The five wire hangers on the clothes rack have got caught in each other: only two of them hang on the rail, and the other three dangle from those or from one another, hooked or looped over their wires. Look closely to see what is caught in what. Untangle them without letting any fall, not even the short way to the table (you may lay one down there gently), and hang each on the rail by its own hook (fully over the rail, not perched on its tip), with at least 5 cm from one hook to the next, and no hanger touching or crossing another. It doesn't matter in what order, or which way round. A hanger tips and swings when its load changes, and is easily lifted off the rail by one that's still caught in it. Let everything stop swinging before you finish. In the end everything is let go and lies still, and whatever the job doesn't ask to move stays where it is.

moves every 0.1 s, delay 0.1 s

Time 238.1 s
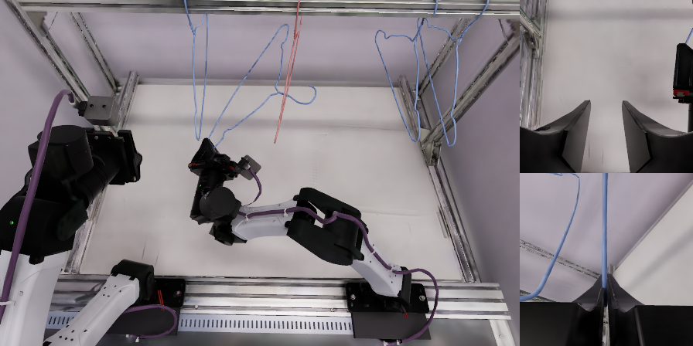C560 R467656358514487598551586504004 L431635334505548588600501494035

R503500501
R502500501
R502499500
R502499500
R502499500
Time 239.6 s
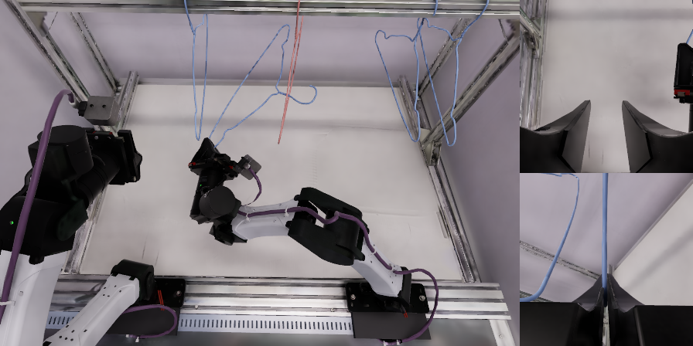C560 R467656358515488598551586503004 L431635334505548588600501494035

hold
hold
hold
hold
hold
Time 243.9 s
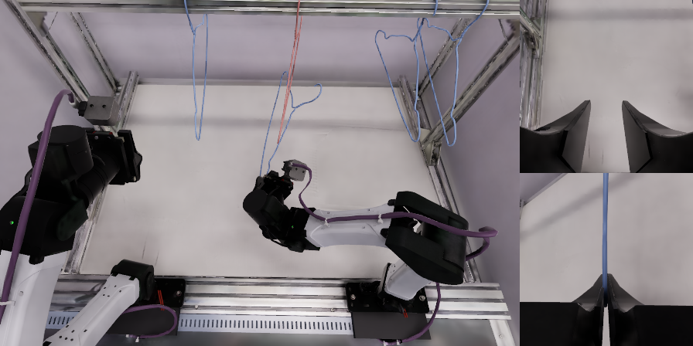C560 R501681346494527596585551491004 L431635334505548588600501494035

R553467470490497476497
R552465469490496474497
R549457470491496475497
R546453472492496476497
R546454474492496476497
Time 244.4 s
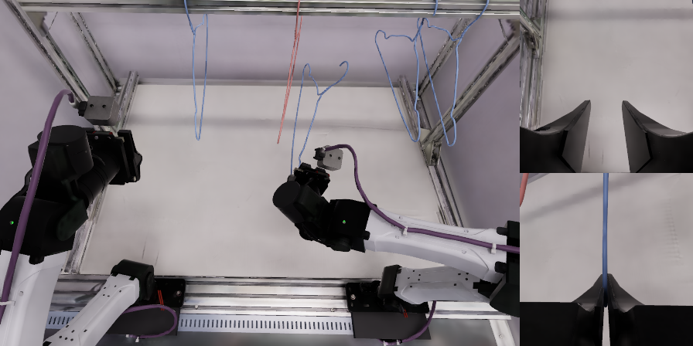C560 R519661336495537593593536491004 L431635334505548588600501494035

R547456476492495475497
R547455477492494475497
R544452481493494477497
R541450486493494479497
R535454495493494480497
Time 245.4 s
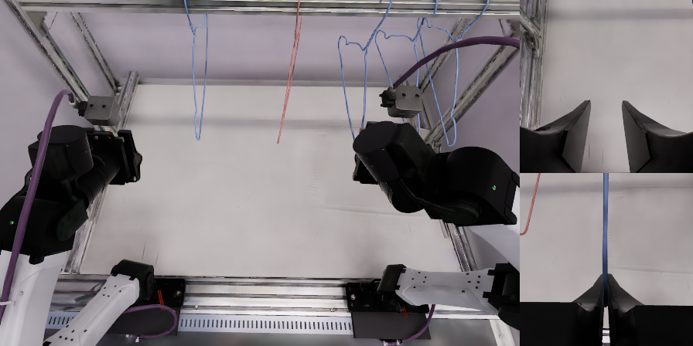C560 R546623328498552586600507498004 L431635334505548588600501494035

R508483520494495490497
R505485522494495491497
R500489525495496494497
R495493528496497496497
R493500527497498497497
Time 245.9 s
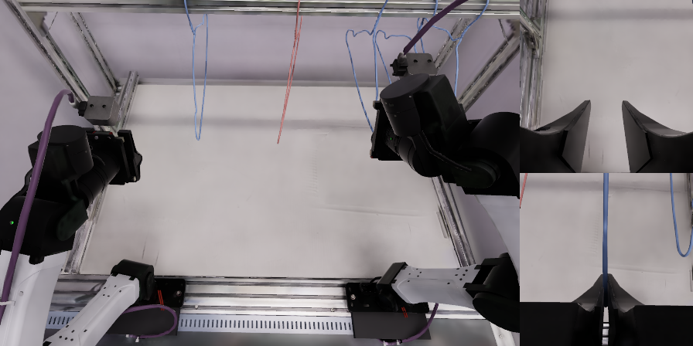C560 R552617333500558581600500500004 L431635334505548588600501494035

R492503525498499498497
R491508520
R491511518
R491515517504500500497
R492515517506501501497
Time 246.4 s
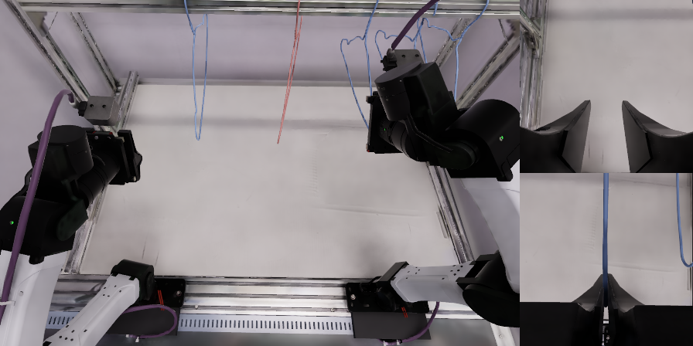C560 R552622336500564577600497502004 L431635334505548588600501494035

R493511522510501502497
R492508526514501503497
R494513528514501501497
R496515529514502500497
R497517528514502499497
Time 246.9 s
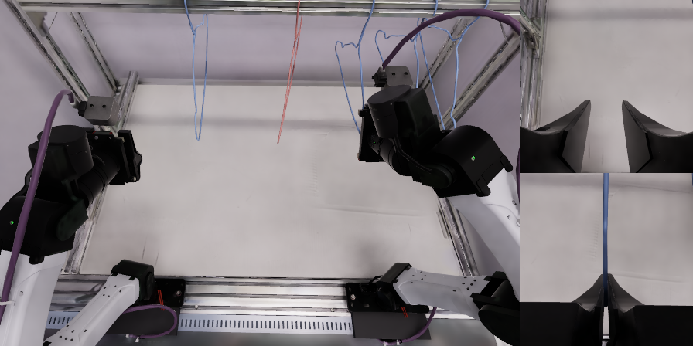C560 R551630340498557582600499503004 L431635334505548588600501494035

R498517526512502498497
R499513522510502498497
R500511519508502497497
R500510517506502497497
R500511516506502497497
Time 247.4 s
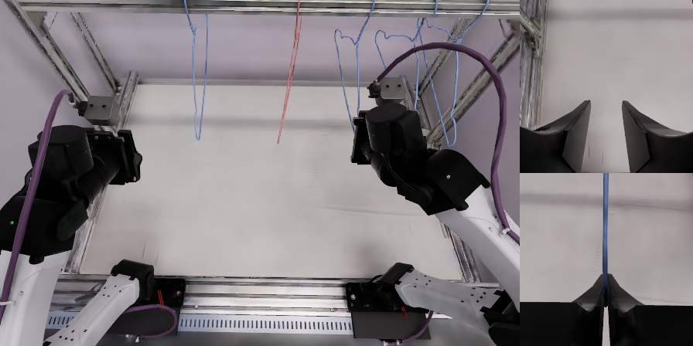C560 R550636345498547588600500503004 L431635334505548588600501494035

R500510515505502497497
R500509513503502497497
R501509511502502497497
R502510510502502496497
R502512510502502496497
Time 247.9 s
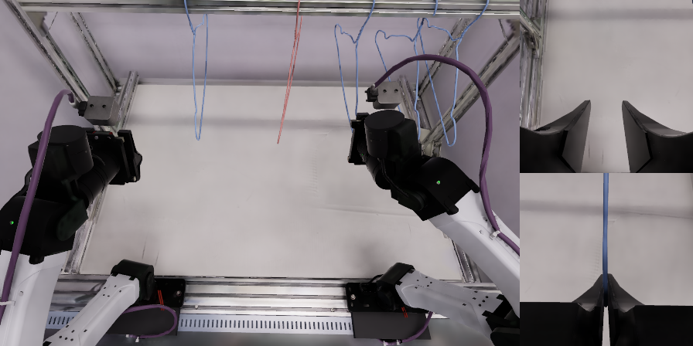C560 R550638348498542591600500503004 L431635334505548588600501494035

R502511509501502496497
R502510507500502496497
R502509506499503496497
R502509506499503496497
R502508505498503496497
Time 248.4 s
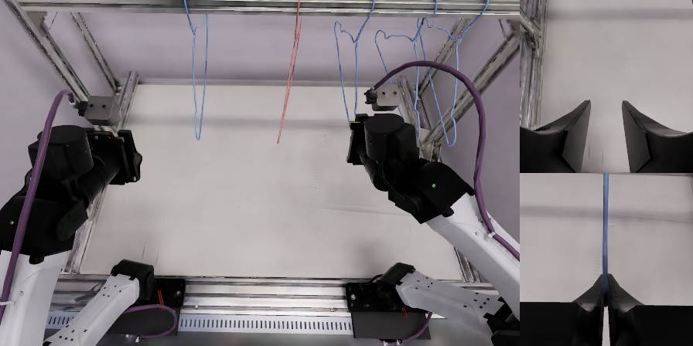C560 R550639349497539592600500503004 L431635334505548588600501494035

R502508505498503496497
R502508505498502497497
R501507504498502497497
R500506503
R500505502
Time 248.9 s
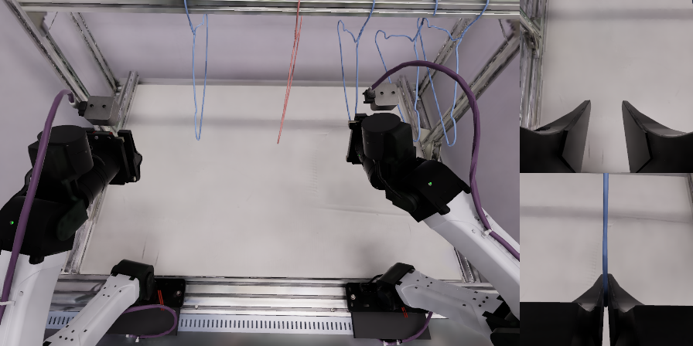C560 R551640350500540592600498501004 L431635334505548588600501494035

R499504500
R499502499
R499502498
R499502498
R499502499
R499502499
R499502499
R499502499
R499502499
R499502499
R500502499
R500502499499499500533
R500501499499500500533
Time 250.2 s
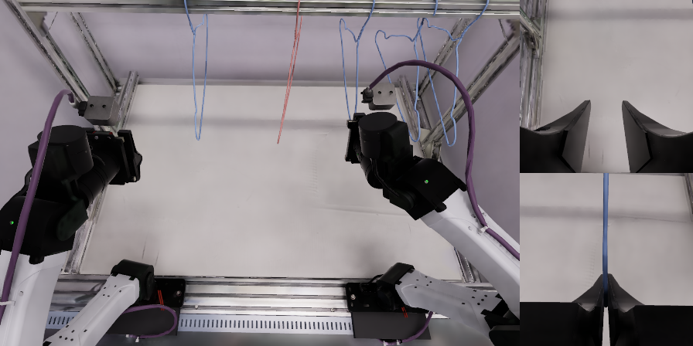C560 R551641350501540592600497500005 L431635334505548588600501494035

R500500499500500500529
R500492503504501502500
R499487505506501503500
R499487505506501504500
R499487505506501504500
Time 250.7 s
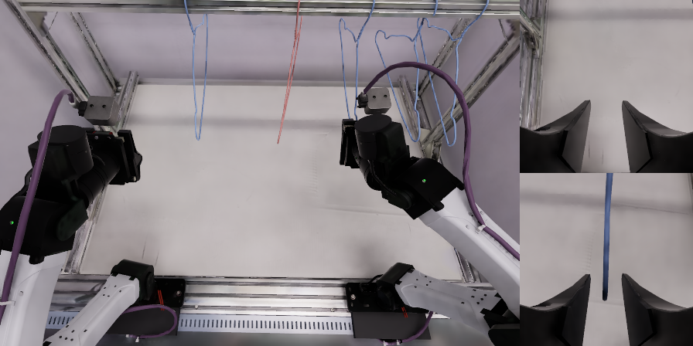C560 R551645349501545589600494502036 L431635334505548588600501494035

R503490497504503502500
R509495488502506500500
R508495475501505500500
R505496468500503499500
R503499470
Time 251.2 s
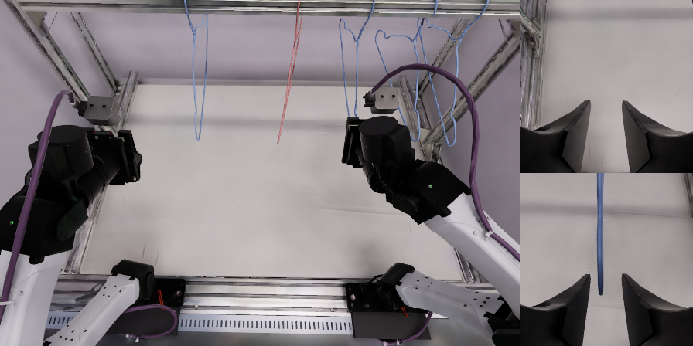C560 R551641347502540591600497499036 L431635334505548588600501494035

R505502473498502498507
R506504477498503497507
R505503479498502497505
R505501480498502497500
R507501484498503498500
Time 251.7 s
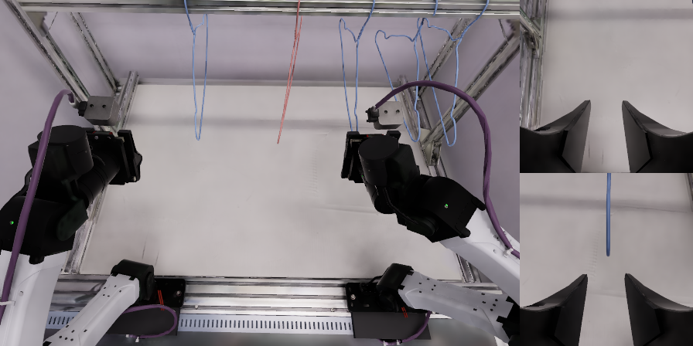C560 R550639338500540592600498501042 L431635334505548588600501494035

R506500488499503498500
R505498489
R504495489
R503495488500501499500
R504494488
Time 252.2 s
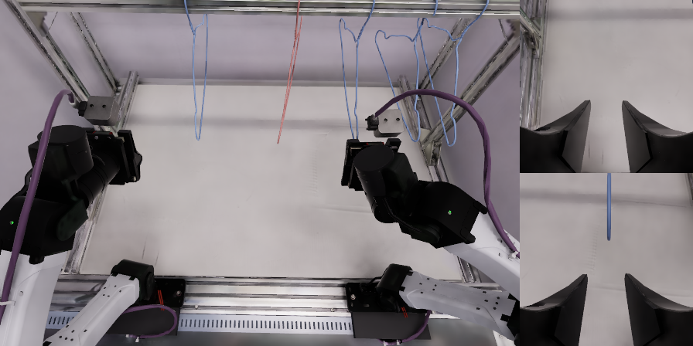C560 R550641334500541591600497501042 L431635334505548588600501494035

R505493491
R506492494
R506492496
R505493497
R505493497
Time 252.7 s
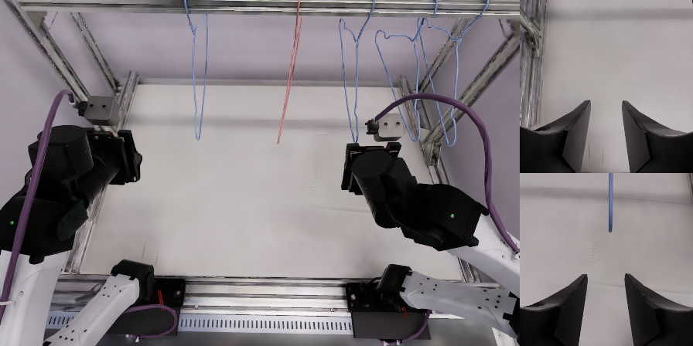C560 R550641332500541591600497501042 L431635334505548588600501494035

R505493497
R504494498
R503497498
hold
hold
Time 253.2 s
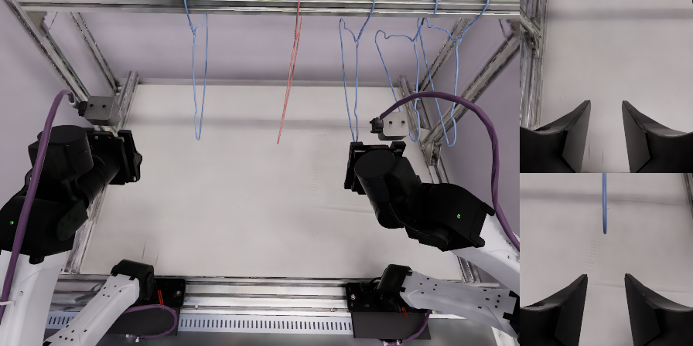C560 R551639332502540592600497500042 L431635334505548588600501494035

hold
hold
hold
hold
hold
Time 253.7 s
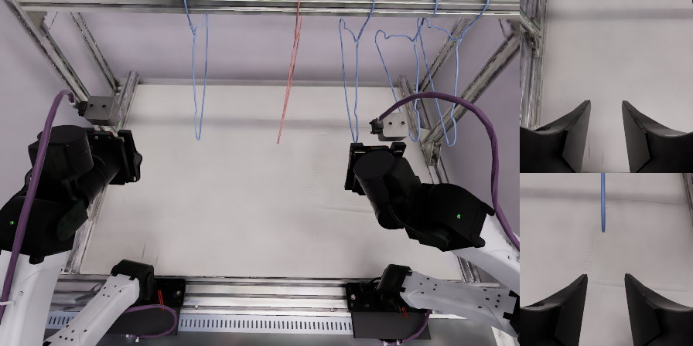C560 R551639331502541591600496500042 L431635334505548588600501494035

hold
hold
hold
hold
hold
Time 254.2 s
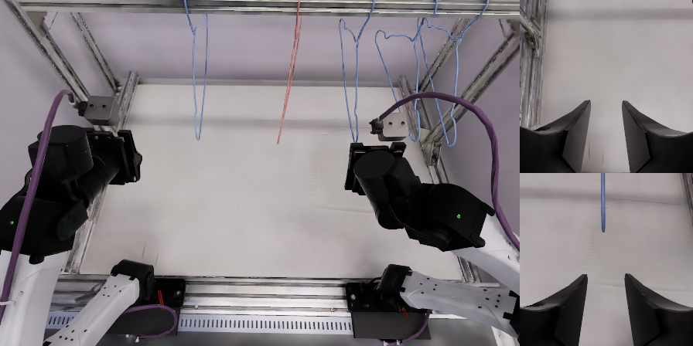C560 R551639331502541591600496500042 L431635334505548588600501494035

hold
hold
hold
hold
hold
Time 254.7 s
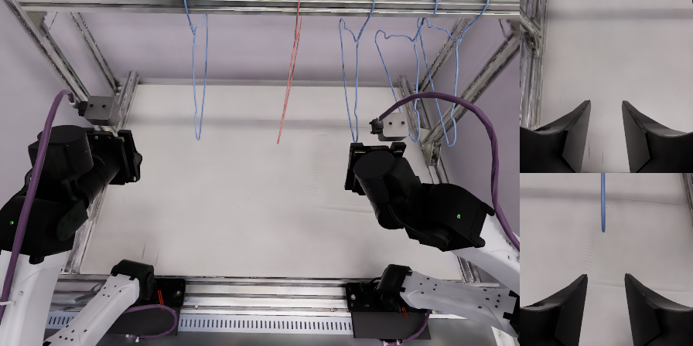C560 R551639331502541591600496500042 L431635334505548588600501494035

done
